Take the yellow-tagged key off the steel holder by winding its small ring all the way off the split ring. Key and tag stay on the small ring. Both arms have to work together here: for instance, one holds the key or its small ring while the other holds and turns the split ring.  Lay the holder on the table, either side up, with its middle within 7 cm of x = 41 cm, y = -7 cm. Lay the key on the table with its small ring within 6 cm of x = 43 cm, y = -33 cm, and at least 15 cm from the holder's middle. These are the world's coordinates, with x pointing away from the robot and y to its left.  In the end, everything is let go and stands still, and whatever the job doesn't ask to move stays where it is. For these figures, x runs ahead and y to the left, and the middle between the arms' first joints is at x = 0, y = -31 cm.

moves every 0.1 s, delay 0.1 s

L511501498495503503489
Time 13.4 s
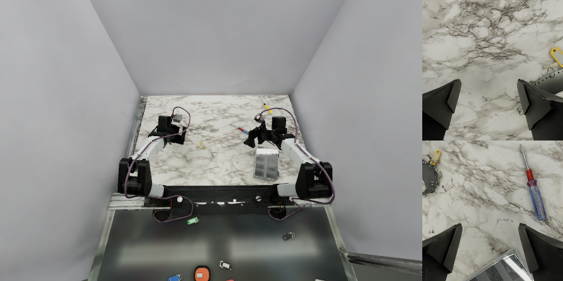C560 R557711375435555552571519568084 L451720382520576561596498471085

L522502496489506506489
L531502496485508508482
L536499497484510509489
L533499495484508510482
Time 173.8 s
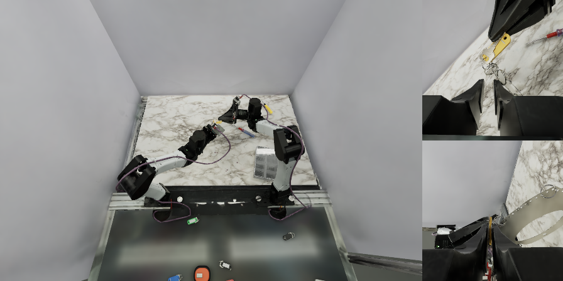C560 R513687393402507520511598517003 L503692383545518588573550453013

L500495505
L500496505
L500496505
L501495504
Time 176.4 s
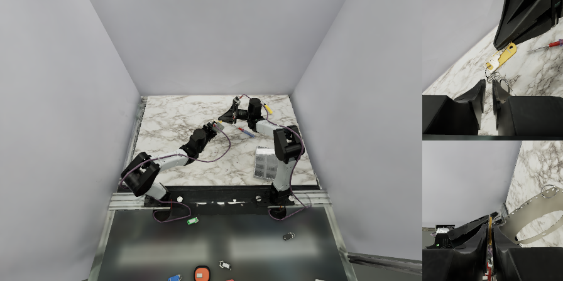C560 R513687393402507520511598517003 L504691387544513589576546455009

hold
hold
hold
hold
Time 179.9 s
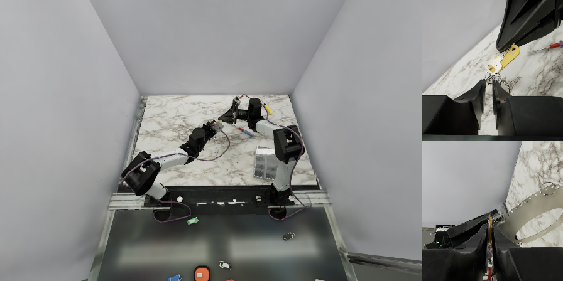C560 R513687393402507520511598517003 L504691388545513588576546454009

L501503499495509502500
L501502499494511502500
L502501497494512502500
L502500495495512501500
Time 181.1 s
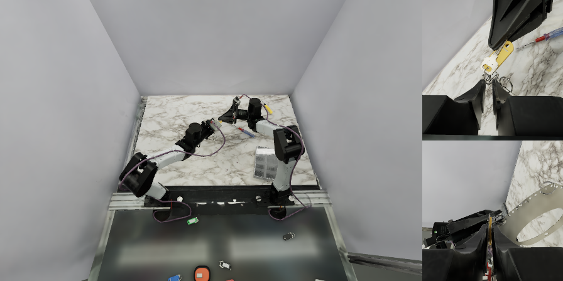C560 R513687393402507520511598517003 L504692388558521579567543440009

hold
L499502500
L499502500
L499502500
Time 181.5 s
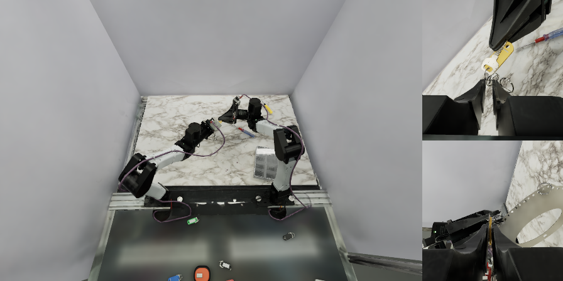C560 R513687393402507520511598517003 L504692388558521579567543439009

L499502500
L499502500
L499502500
L499502500
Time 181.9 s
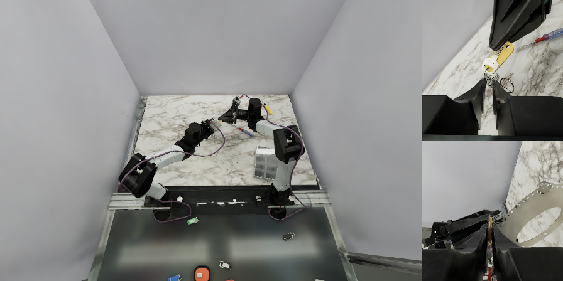C560 R513687393402507520511598517003 L504692388558521579567543439009

L499502500
L499502500
hold
hold
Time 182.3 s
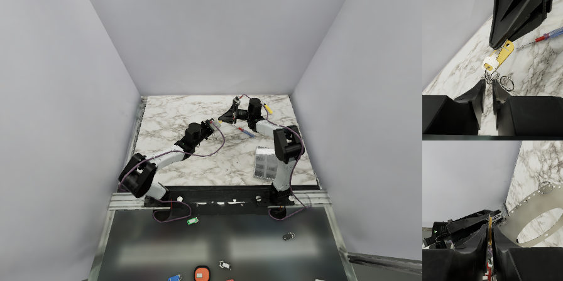C560 R513687393402507520511598517003 L504692388558521579567543439009

hold
hold
hold
hold
hold
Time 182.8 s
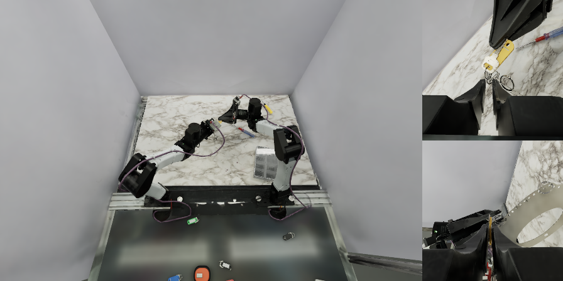C560 R513687393402507520511598517003 L504692388558521579567543440009

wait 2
L500500500501497500500
L500501499503494500500
L500500499504491499500
L500500500505489499500
L502500500504492499491
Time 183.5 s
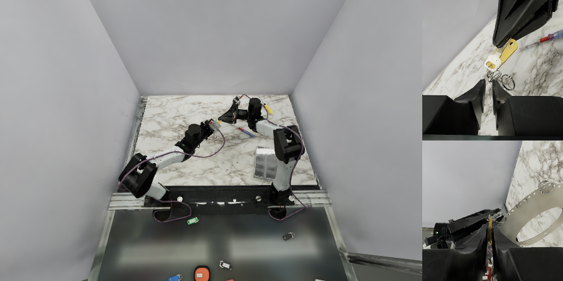C560 R513687393402507520511598517003 L503692388554518582570544444009

L501501501503494499491
L501502502501496500495
L501502502501497500500
L501502502
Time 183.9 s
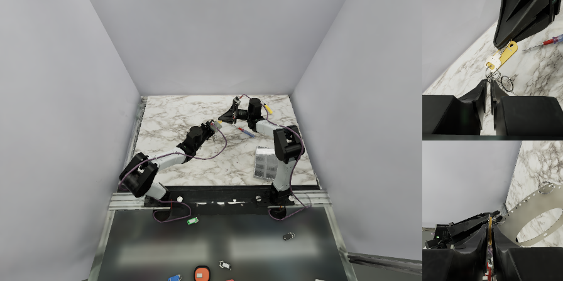C560 R513687393402507520511598517003 L503691388551516584572545448004

L501502502
L501502501
hold
R500500498
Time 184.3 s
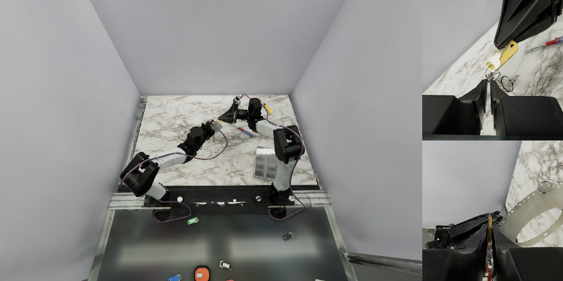C560 R513687394402507521511598517003 L503692388549515586574545450004

R500500498
R500500498
R500500498
R500500498
R500500498
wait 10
L501501500499502499497
L500501500499504497497
L500501500498507495497
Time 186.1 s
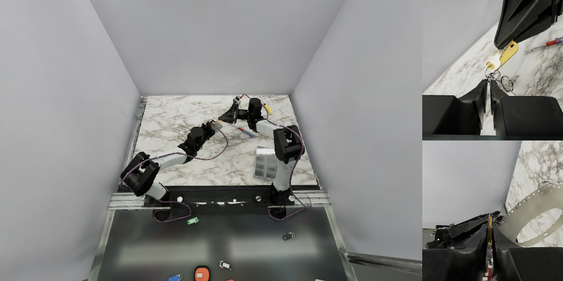C560 R513687394402507520511598517003 L503692388549515586574545450004

R500500500 L501501500498510493497
L500501499497512491497
L500501499496514489497
R499501500 L500501498496514488497
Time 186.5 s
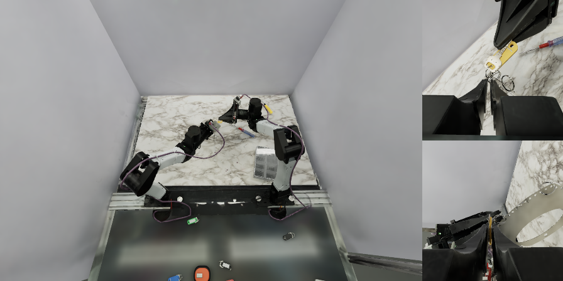C560 R513687394402507520511598516003 L504692388557513581571541443004

L500501498495515488497
L500501498496514489497
R499501502 L500501499495513489497
R499501502 L499501498496511491497
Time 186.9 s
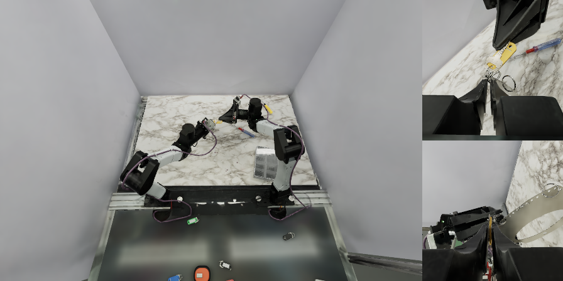C560 R513687393402507520510598516003 L504692388569510572566531432004

R499501502 L499500498496509492497
R499500502 L499499498498506494497
R499500502 L499499498499503496497
R500499502 L498499498500502497497
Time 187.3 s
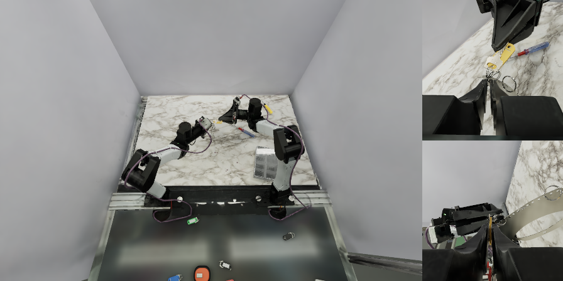C560 R513687393402507519510598516003 L504692388575509566562525426004

R500499502 L498499499
R500499502 L498499499
R500499503 L498499499
R500499503 L499498500
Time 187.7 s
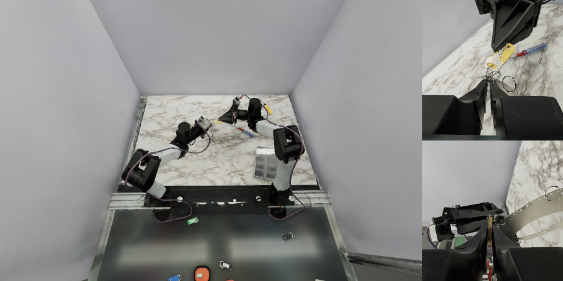C560 R513687393402507519510598516003 L504692388576507565562523425004

R501499503
R501499503
R501499503
R501500503
R501500503
R501500503
R501500503
R501500503
R501500503
R501500503
R501500502
hold
L499500500499500498497
L499500500497500495497
R501500502 L499500500495500491497
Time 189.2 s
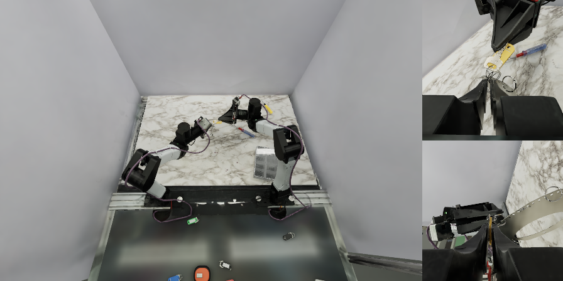C560 R513687393402507519510598517003 L504692388576507565562522425004

L499501500494501488497
R501502502 L499502500493501485497
R501503502 L499503500492501483497
R501503502 L499503499491501483497
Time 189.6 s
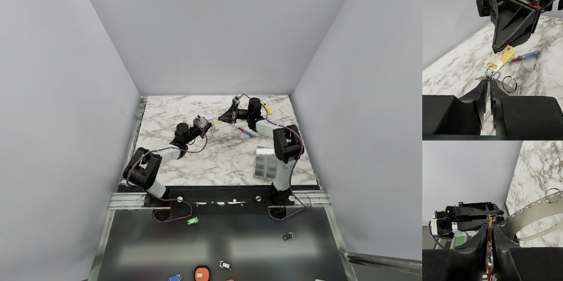C560 R513687393402507519510598517003 L504692388577502564563512423004

R502502502 L499502499491501483497
R502501502 L498501499492500485497
R503501502 L498501499494500487497
R503501502 L498502499496500491497
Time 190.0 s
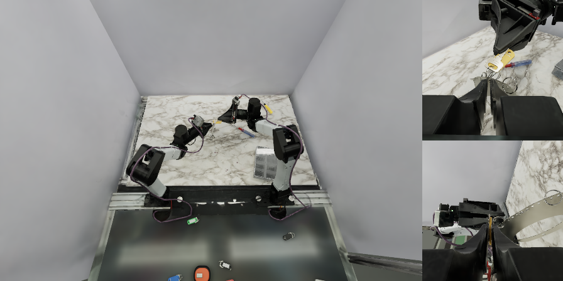C560 R512687394402507518510598517003 L504692388577495563563497423004

R503501502 L498502499497500494497
R503501502 L498502500498499497497
R503502501 L498502500
R503502501 L497503500
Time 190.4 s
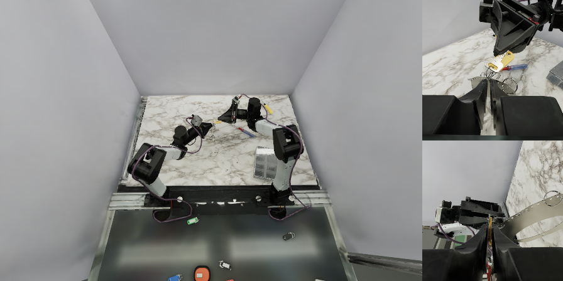C560 R512687394402507518510598517003 L504692388577493563563491423004

R503502501 L498503500
R503502501 L498503500
R502502502 L498503500
R502502502 L498503500
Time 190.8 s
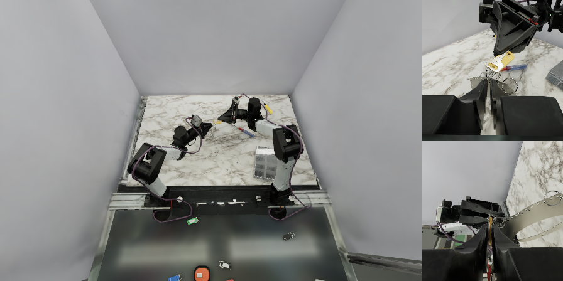C560 R512687393402507518510598517003 L504692388577492563563491423004

R502502502 L499503501
R502502502 L499503501
R502502502 L500502501
R502502502 L500502501
R502501502
R501501501
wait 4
R501500501
R502500501
R502500500
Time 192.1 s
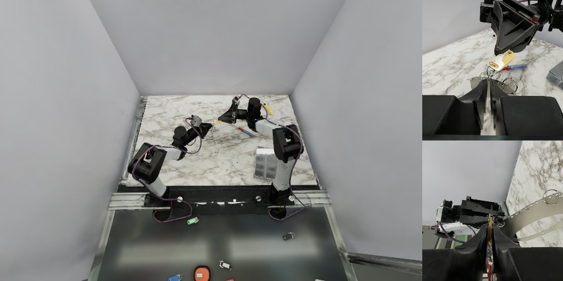C560 R513687393402507518510598517003 L504692388577492563563490423004

R503499500
R504499500
R504498500
R505498500
R505498499
R505498499
R505498499
R505497499
R505497500
R505497500
R504496500
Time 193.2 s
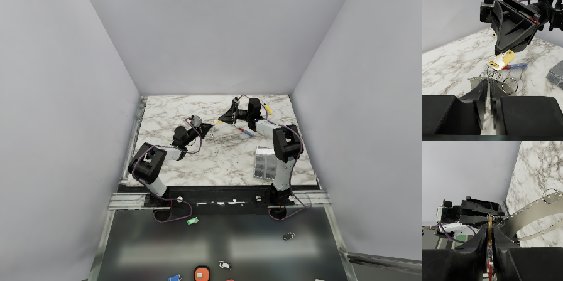C560 R513688393402508518510598515003 L504693388577493564563490423004

R504496500
R504496500
R504496499
R504495499
R505494499
R505493499
R505492498
R505491498
R505490498 L499498500
R505490498 L499498500
R505489498 L499498500
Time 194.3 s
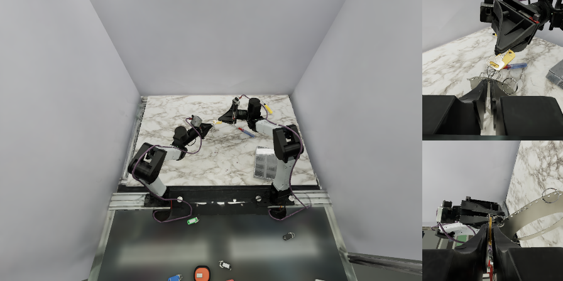C560 R513688393402508518511598515003 L504693388577493563563490423003

R505489498 L499497500
R505489498 L499498500
R505489498 L499497501
R505489498 L499497500
R505489498 L499497501
R505489498 L499497501
R504489498 L499497501
R505489498 L499497500502500501497
R505489498 L499497501503500503497
R505489497 L500497500504500507497
R505489497503500501498 L500496500505500510497
R506489497503500501498 L500495500506500513497
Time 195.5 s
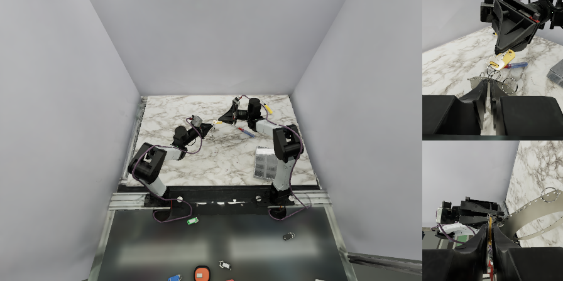C560 R513689394402509518511598514003 L504694388577495563563491423003

R505488497503500501498 L499494500507500515497
R505489496503500501498 L499494500508500517497
R505490496503499501498 L500494500508499518497
R505491496503499501498 L499495500508499518497
